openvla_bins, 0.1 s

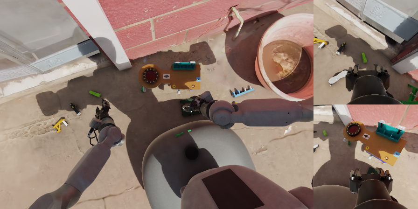R 156 -18 1001, -32 -18 93, 83 -53 18, 66. L -313 -5 1048, -38 -49 78, 54 -81 -24, 55. Camera 1142, 0 -5 -100

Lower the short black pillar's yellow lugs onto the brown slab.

130 128 128 128 128 128 175 122 132 129 129 124 128 140
